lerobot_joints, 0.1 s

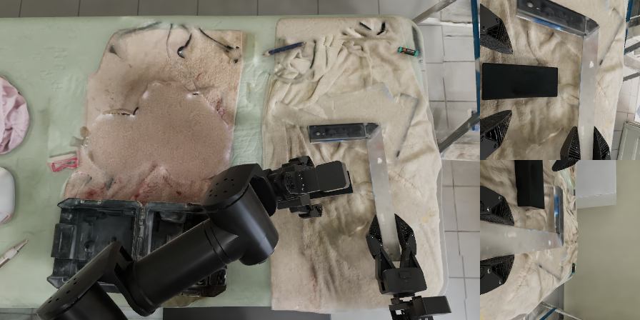R joints 34 -23 9 -79 -21 -37 -1, 304 -323 43, 96 5 -29, 5 -100 0, 41. L joints -31 4 -60 -85 -6 56 -38, 377 -165 55, 9 -55 -83, -99 -16 0, 77. Camera 302 -2 853, 17 2 -98, 0 -100 -2
{"right_j1.pos": 34.1, "right_j2.pos": -23.3, "right_j3.pos": 9.1, "right_j4.pos": -78.8, "right_j5.pos": -21.2, "right_j6.pos": -36.8, "right_j7.pos": -1.0, "right_grip.pos": 44, "left_j1.pos": -31.1, "left_j2.pos": 4.2, "left_j3.pos": -60.3, "left_j4.pos": -84.5, "left_j5.pos": -6.1, "left_j6.pos": 56.0, "left_j7.pos": -38.1, "left_grip.pos": 83}

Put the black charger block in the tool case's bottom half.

{"right_j1.pos": 34.1, "right_j2.pos": -23.3, "right_j3.pos": 9.1, "right_j4.pos": -78.8, "right_j5.pos": -21.2, "right_j6.pos": -36.8, "right_j7.pos": -1.0, "right_grip.pos": 0, "left_j1.pos": -33.4, "left_j2.pos": 3.0, "left_j3.pos": -62.9, "left_j4.pos": -79.2, "left_j5.pos": -1.1, "left_j6.pos": 53.0, "left_j7.pos": -34.1, "left_grip.pos": 82}
